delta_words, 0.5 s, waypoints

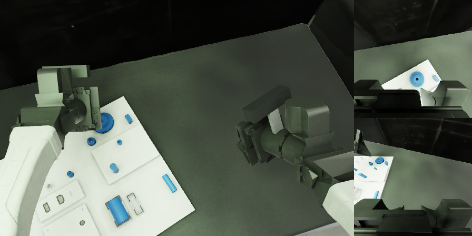R 165 629 240, -43 68 59, 82 2 57, 48. L -232 672 310, -3 81 58, 100 1 5, 53. Camera 754, 0 90 43, 100 0 0

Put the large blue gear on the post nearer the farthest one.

R right 21 up 9 away 14 tipaway 3 ccw 2 tipleft 1 close 1 L right 16 down 22 away 16 tipnear 1 cw 2 open 1
